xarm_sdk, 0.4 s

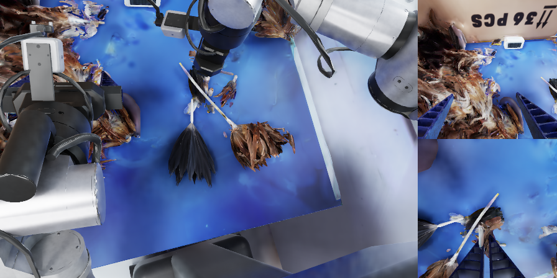R 459 -53 91, 5 5 -100, 86 -51 2, 9. L 437 215 185, 80 -14 -59, -16 -99 1, 103. Camera 182 160 711, 17 -27 -95, -26 -94 22
right.set_servo_cartesian([459.3, -52.8, 91.4, 178.9, -4.0, 59.7])
right.set_gripper_position(73)
left.set_servo_cartesian([437.3, 215.2, 185.4, 179.1, -54.2, -8.5])
left.set_gripper_position(850)

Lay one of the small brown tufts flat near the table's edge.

right.set_servo_cartesian([397.5, -28.2, 135.9, 179.4, -2.9, 46.3])
right.set_gripper_position(0)
